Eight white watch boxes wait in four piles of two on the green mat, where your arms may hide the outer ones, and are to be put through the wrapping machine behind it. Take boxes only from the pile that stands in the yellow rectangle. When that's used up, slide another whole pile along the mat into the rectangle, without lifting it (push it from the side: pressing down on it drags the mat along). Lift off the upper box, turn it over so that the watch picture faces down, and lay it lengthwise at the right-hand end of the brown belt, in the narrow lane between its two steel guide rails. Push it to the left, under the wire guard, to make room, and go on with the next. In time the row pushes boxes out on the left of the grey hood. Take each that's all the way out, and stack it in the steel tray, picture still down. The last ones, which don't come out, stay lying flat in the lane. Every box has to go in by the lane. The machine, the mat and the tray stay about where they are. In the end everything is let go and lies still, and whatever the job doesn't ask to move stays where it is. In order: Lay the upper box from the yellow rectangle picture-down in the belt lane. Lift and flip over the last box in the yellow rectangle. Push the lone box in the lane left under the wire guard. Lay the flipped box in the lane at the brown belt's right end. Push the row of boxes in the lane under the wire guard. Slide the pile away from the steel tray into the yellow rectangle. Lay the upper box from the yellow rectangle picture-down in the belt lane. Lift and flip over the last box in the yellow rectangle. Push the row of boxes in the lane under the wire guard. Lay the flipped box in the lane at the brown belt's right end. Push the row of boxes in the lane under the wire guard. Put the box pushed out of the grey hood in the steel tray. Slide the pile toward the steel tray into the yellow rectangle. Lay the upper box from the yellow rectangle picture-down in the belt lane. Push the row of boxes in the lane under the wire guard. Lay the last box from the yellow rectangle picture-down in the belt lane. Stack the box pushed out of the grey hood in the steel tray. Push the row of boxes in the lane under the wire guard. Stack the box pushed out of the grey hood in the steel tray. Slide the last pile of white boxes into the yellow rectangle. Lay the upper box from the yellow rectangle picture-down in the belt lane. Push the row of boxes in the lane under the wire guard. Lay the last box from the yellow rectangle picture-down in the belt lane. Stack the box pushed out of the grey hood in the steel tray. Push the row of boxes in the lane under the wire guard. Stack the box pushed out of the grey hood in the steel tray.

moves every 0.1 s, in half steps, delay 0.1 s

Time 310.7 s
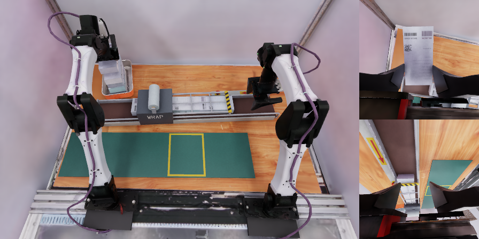C560 R574681381511599499505498400085 L413665429487571570598500518079

L506522501496502498490
L510538500492506499490
L510542502493508498490
L507546505493508498490
L505536506496506498490
L503520507502506499490
L503526507500504500490
